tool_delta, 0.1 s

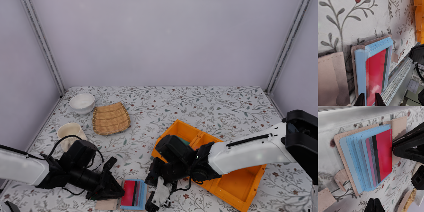R -46 617 344, -68 72 15, -71 -69 15, 0. L -139 638 312, 77 64 -6, 64 -77 -2, 12. Camera 668, -1 65 76, 100 2 0

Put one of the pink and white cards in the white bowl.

L501496503502501500501
